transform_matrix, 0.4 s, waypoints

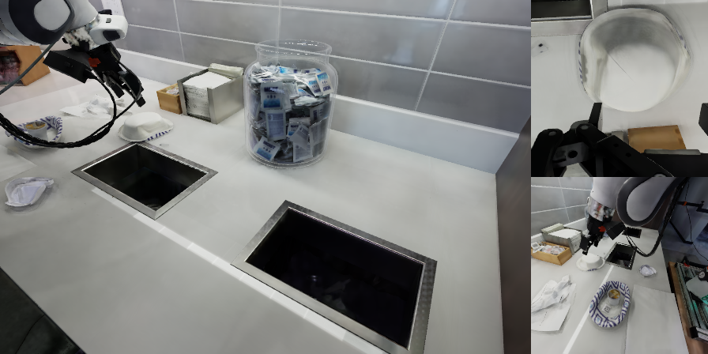R 628 121 92, 35 5 -94, -1 100 5, 87. Camera 233 -598 389, 66 45 -60, 58 -82 1
matrix: -0.938 -0.015 0.347 0.628 0.002 0.999 0.047 0.121 -0.347 0.045 -0.937 0.092; gripper: 0.087

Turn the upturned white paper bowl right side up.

matrix: -0.869 -0.023 0.495 0.646 0.006 0.998 0.056 0.116 -0.495 0.052 -0.867 0.039
